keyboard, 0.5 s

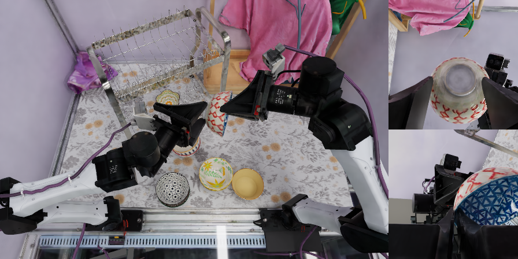R 67 492 342, -92 21 34, 32 90 30, 4. L 7 550 363, 50 0 86, -1 -100 1, 69. Camera 965, -1 87 50, 100 1 0

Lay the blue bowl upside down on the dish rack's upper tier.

R> d1 w1 x4 L> a1 r1 x1
